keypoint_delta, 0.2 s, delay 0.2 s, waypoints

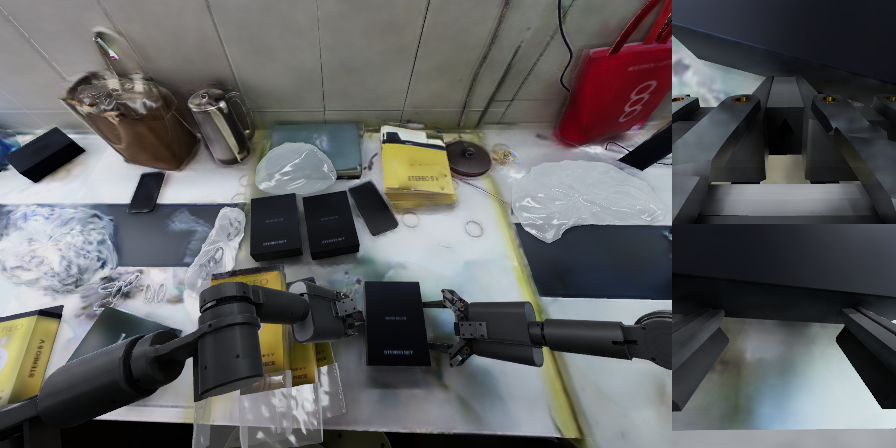R 185 612 86, -61 77 18, 2 -21 98, 69. L 30 599 99, 49 87 8, 25 -5 -97, 0. Camera 635, -2 87 49, 100 3 0

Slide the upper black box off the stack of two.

R499500496499500495498498504 L501498495501500500501500500
